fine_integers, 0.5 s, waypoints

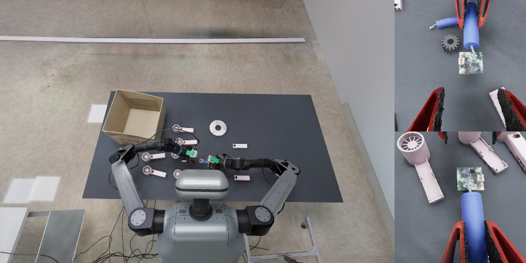R 316 -75 126, 20 68 -71, 96 -29 -1, 19. L 346 25 142, -18 -69 -71, -97 26 -1, 46. Camera 73 28 1246, 39 -2 -92, -1 -100 2
31593,-7513,12611,-20483,-15074,-8386,1885,34581,2547,14165,14879,-19442,6270,4641

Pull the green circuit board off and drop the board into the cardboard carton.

31590,-7516,12614,-20484,-15076,-8386,0,33088,-2084,11445,14662,-19534,6143,4596
